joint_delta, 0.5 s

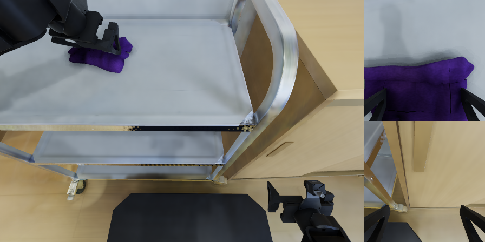R joints 47 9 -7 -120 -4 -1 18, 299 -279 -213, 83 -8 -55, 0 -99 14, 99. L joints 74 -52 -76 110 77 42 -71, 599 244 25, 42 -10 -90, -23 -97 0, 100. Torso joints 220. Base. Camera 219 27 289, 51 1 -86, 1 -100 0

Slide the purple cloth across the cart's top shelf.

R500500500500500500500499 L498506494519498503500499 B500500500
